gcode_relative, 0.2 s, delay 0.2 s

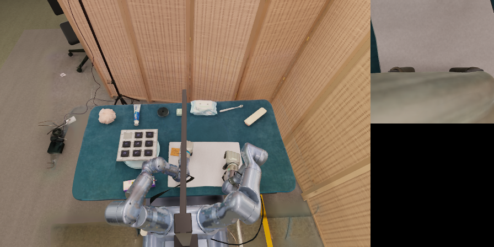R 337 -251 83, 12 46 -88, 97 -25 0, 57, tips -21 88 126, -35 133 145, -32 80 87, -47 77 77, -62 78 66. L 444 -36 14, -1 -12 -99, 97 -25 2, 40, tips 0 89 122, 17 126 143, 24 77 98, 36 78 78, 52 78 69. Camera -129 -8 1287, 53 -1 -85, -3 -100 -1

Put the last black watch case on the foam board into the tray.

T1 G91 G1 X0.0 Y0.0 Z0.0 A0.0 B0.0 C0.0 S60.7
T2 G91 G1 X0.3 Y1.6 Z11.5 A0.0 B-0.2 C0.0 S22.3
